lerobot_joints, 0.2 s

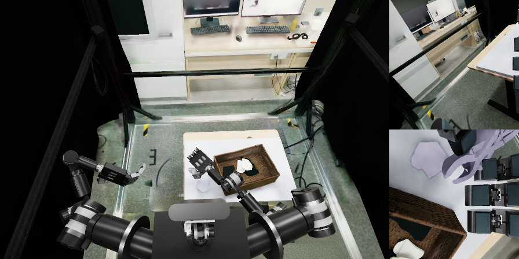R joints 111 -85 -111 -73 0 20 -13, 433 -14 182, -5 -28 -96, -100 3 4, 12, tips -109 -72 125, -95 -94 117, -66 -104 119, -43 -122 112. L joints -82 -43 -144 93 -99 -135 -27, 418 442 326, 93 1 -37, 1 -100 1, 114, tips -111 41 144, -161 174 130, -136 196 129, -109 215 122. Camera -166 4 1509, 57 0 -82, -3 -100 -2
{"right_j1.pos": 110.9, "right_j2.pos": -84.7, "right_j3.pos": -110.7, "right_j4.pos": -72.9, "right_j5.pos": 0.3, "right_j6.pos": 19.8, "right_j7.pos": -12.9, "right_grip.pos": 10, "right_thumb_x.pos": -108.6, "right_thumb_y.pos": -72.5, "right_thumb_z.pos": 124.8, "right_index_x.pos": -95.5, "right_index_y.pos": -93.7, "right_index_z.pos": 117.5, "right_middle_x.pos": -65.5, "right_middle_y.pos": -104.1, "right_middle_z.pos": 119.0, "right_ring_x.pos": -43.2, "right_ring_y.pos": -122.2, "right_ring_z.pos": 112.4, "left_j1.pos": -82.5, "left_j2.pos": -43.2, "left_j3.pos": -143.6, "left_j4.pos": 92.5, "left_j5.pos": -98.5, "left_j6.pos": -135.2, "left_j7.pos": -27.5, "left_grip.pos": 100, "left_thumb_x.pos": -111.4, "left_thumb_y.pos": 41.4, "left_thumb_z.pos": 144.1, "left_index_x.pos": -160.8, "left_index_y.pos": 174.3, "left_index_z.pos": 129.8, "left_middle_x.pos": -135.9, "left_middle_y.pos": 196.5, "left_middle_z.pos": 129.2, "left_ring_x.pos": -108.8, "left_ring_y.pos": 215.0, "left_ring_z.pos": 121.8}

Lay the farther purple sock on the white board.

{"right_j1.pos": 110.9, "right_j2.pos": -84.3, "right_j3.pos": -111.4, "right_j4.pos": -70.2, "right_j5.pos": 0.5, "right_j6.pos": 17.0, "right_j7.pos": -12.2, "right_grip.pos": 9, "right_thumb_x.pos": -108.6, "right_thumb_y.pos": -72.7, "right_thumb_z.pos": 124.6, "right_index_x.pos": -95.7, "right_index_y.pos": -93.8, "right_index_z.pos": 117.4, "right_middle_x.pos": -65.5, "right_middle_y.pos": -104.1, "right_middle_z.pos": 119.0, "right_ring_x.pos": -43.2, "right_ring_y.pos": -122.2, "right_ring_z.pos": 112.4, "left_j1.pos": -82.5, "left_j2.pos": -43.2, "left_j3.pos": -143.6, "left_j4.pos": 92.5, "left_j5.pos": -98.5, "left_j6.pos": -135.2, "left_j7.pos": -27.5, "left_grip.pos": 100, "left_thumb_x.pos": -111.6, "left_thumb_y.pos": 41.5, "left_thumb_z.pos": 144.1, "left_index_x.pos": -160.4, "left_index_y.pos": 173.9, "left_index_z.pos": 130.1, "left_middle_x.pos": -135.3, "left_middle_y.pos": 195.8, "left_middle_z.pos": 129.5, "left_ring_x.pos": -108.7, "left_ring_y.pos": 214.9, "left_ring_z.pos": 121.8}
